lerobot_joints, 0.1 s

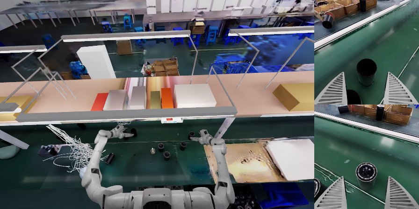R joints -72 -42 18 -108 4 -60 57, 565 -383 126, 61 33 -72, 46 -89 0, 98. L joints 47 53 14 -86 -17 40 -58, 631 303 127, 48 -50 -72, -72 -69 0, 98. Camera -46 -21 1320, 66 1 -75, -2 -100 -3
{"right_j1.pos": -71.8, "right_j2.pos": -41.9, "right_j3.pos": 17.5, "right_j4.pos": -108.5, "right_j5.pos": 3.9, "right_j6.pos": -59.6, "right_j7.pos": 56.8, "right_grip.pos": 82, "left_j1.pos": 47.1, "left_j2.pos": 53.2, "left_j3.pos": 14.1, "left_j4.pos": -85.9, "left_j5.pos": -17.5, "left_j6.pos": 40.1, "left_j7.pos": -57.7, "left_grip.pos": 81}

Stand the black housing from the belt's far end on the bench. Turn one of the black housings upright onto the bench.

{"right_j1.pos": -71.7, "right_j2.pos": -41.9, "right_j3.pos": 17.4, "right_j4.pos": -108.3, "right_j5.pos": 3.8, "right_j6.pos": -59.5, "right_j7.pos": 56.8, "right_grip.pos": 83, "left_j1.pos": 47.0, "left_j2.pos": 52.9, "left_j3.pos": 14.3, "left_j4.pos": -85.7, "left_j5.pos": -17.3, "left_j6.pos": 39.7, "left_j7.pos": -57.6, "left_grip.pos": 82}
